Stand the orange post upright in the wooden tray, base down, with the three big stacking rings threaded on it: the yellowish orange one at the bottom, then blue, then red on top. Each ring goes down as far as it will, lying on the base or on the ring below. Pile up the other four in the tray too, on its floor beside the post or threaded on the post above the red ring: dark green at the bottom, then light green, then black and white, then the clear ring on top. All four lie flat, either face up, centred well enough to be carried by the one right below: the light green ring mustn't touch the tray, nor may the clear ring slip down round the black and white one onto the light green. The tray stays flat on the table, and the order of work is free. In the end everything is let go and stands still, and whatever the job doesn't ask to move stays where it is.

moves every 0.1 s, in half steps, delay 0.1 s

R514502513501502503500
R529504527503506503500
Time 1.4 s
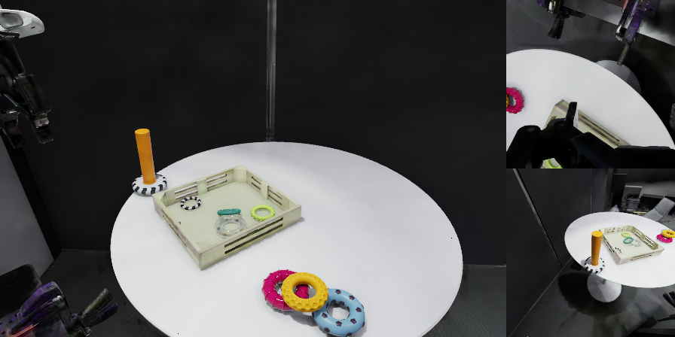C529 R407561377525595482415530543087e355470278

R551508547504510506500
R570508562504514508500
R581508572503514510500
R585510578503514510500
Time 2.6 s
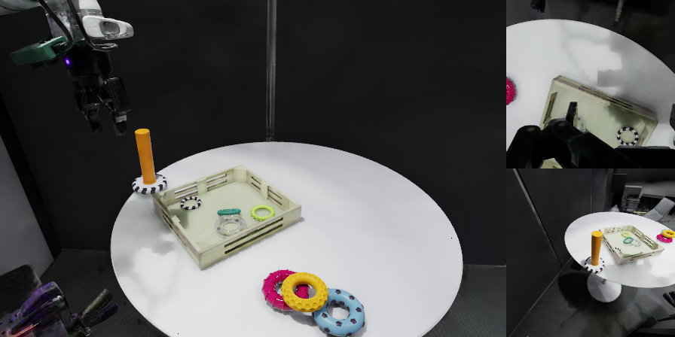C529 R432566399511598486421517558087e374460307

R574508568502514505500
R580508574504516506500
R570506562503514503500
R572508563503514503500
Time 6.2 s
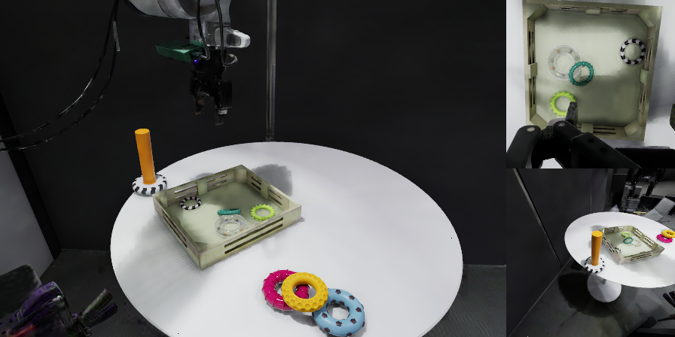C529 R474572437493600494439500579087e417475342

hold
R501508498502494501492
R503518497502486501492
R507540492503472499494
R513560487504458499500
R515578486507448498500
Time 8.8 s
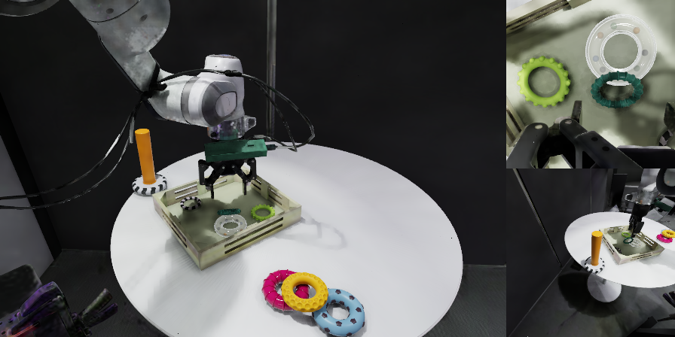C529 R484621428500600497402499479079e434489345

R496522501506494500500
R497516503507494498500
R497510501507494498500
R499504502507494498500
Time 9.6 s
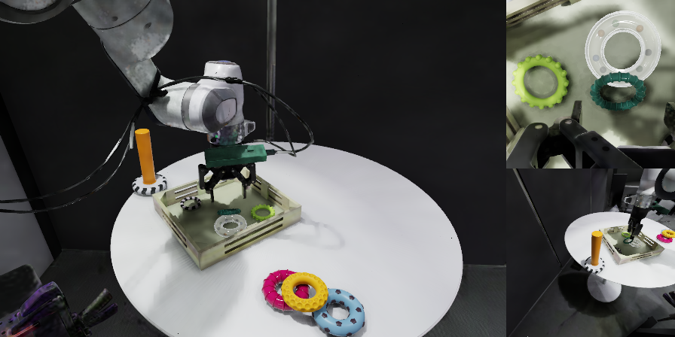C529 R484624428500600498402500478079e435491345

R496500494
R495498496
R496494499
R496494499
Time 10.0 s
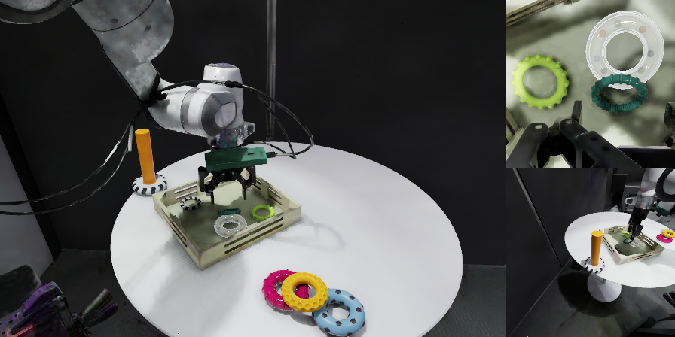C529 R484625428500600500403500477079e435491345

R498492499
R499494497
R499494497
R499496497
hold
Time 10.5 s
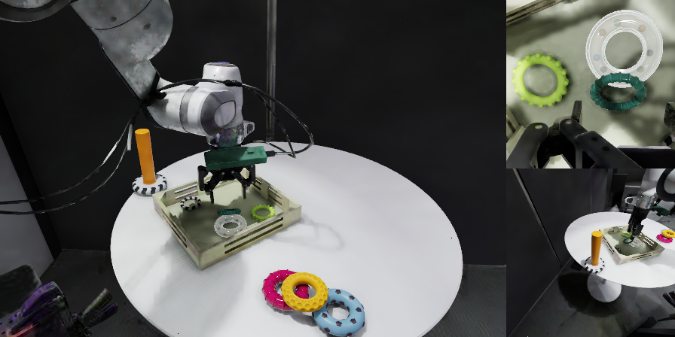C529 R484624428500600500403500476079e435490345

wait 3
R500520500502498501500
R501540498504498499500
R502558501
R505570504
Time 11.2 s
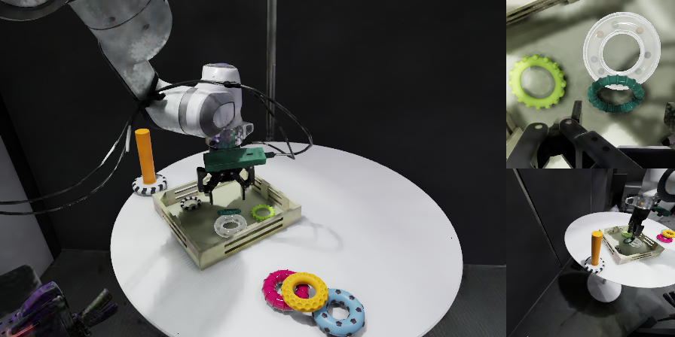C529 R483625427500600500403500476079e435490345

R508566507
R512558508
R513540511
R514526513
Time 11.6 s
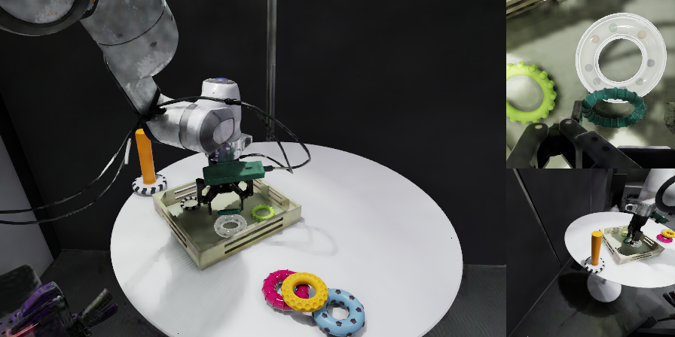C529 R482632426499600501403499475079e437493346

R516518514
R516516514
R514516513
R509514511
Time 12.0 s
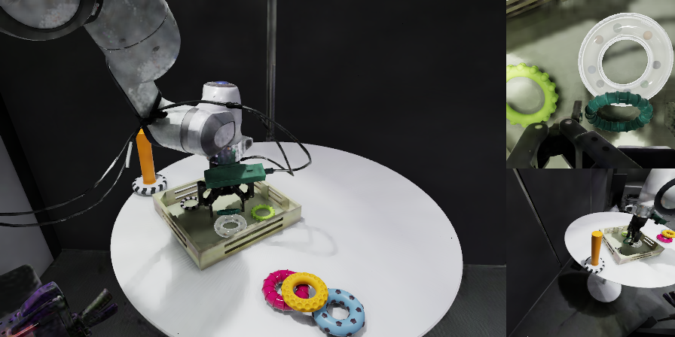C529 R483634426500600502403500475079e438495346

R505510510500500500460
R502504505500500500460
R502500501500502500460
R501498498500502500460
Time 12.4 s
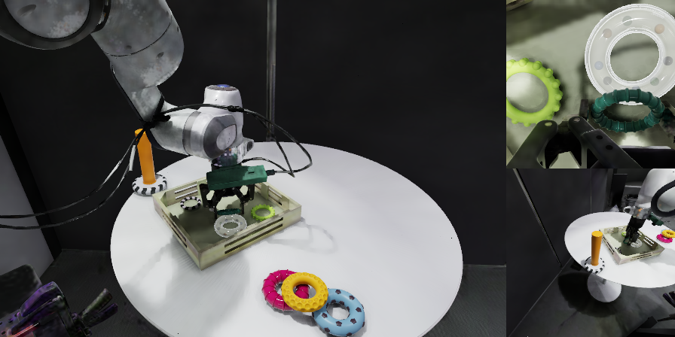C529 R484636428500600502403501474067e438496348

R498478495500502500460
R497458497500502500460
R495442521500500500460
R491432544
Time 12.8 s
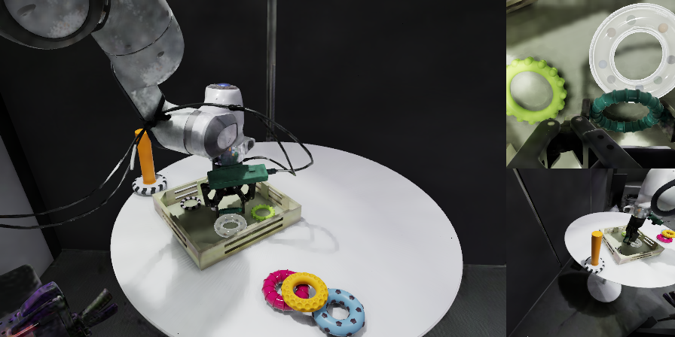C529 R485634429501600503403502475065e438496348

R486450559
R482474559496502505490
R481496555496504505490
R486510542496504507490
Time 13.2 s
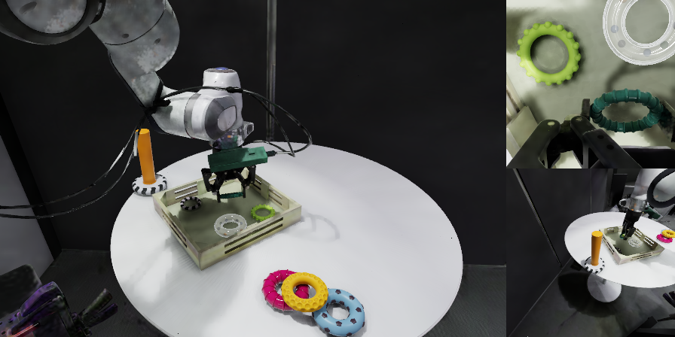C529 R485628437503600503404504473065e436496349

R490522528496504507490
R495526520496504507490
R497526514496504505490
R497520508496504505490
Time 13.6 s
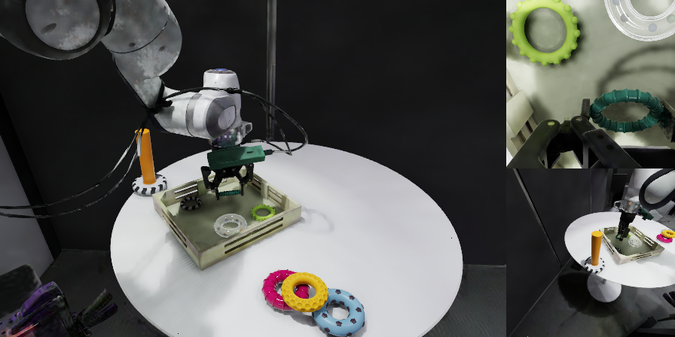C529 R484630442502600503404503474065e437500353

R496516505
R496514501
R496514499
R494516498
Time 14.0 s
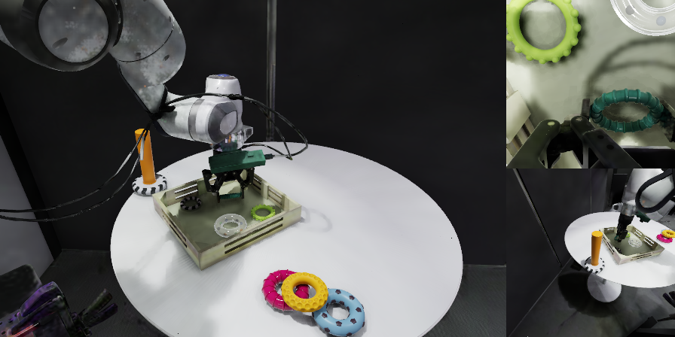C529 R484634444502600503403502474065e437503354

R494510498
R494506498
R496500499
R497498497
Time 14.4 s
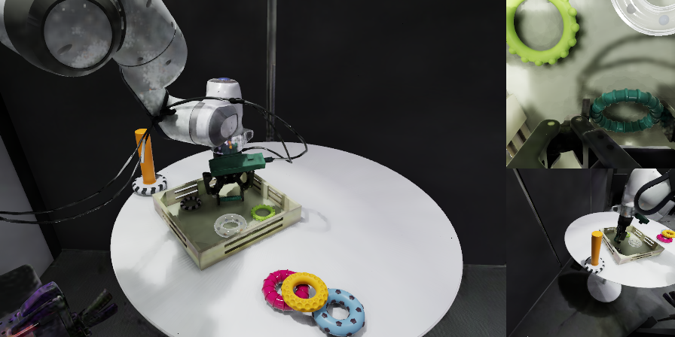C529 R484636444501600502403502474065e438504355

R495498496
R495498496
R496498499
hold
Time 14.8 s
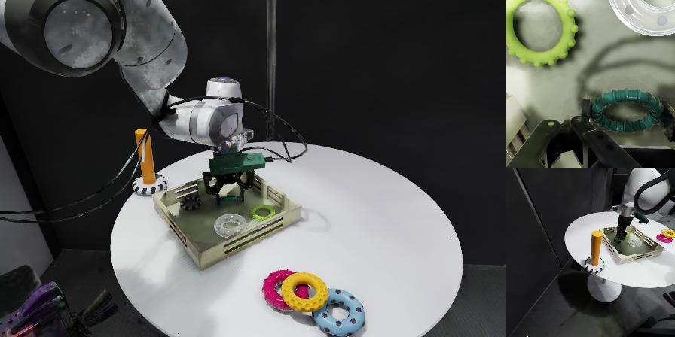C529 R484636444501600501403501475065e438505355

hold
hold
hold
hold
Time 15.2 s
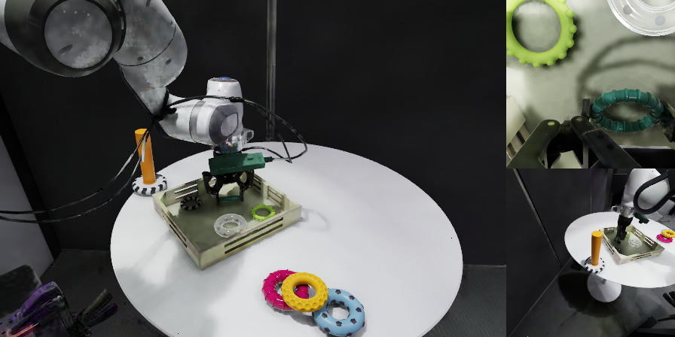C529 R484635444500600501403501476065e438505355

hold
R500500500502498501514
R500500500502498501505
R500500500502498501515
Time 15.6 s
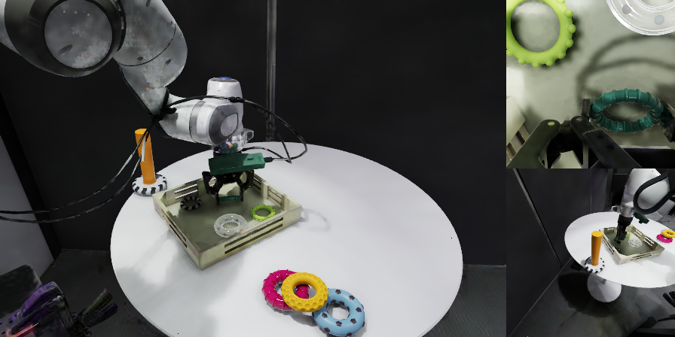C529 R483635444500600501403500476067e438505355

R500500500500498500510
R501482498500498500508
R501464498
R504440493
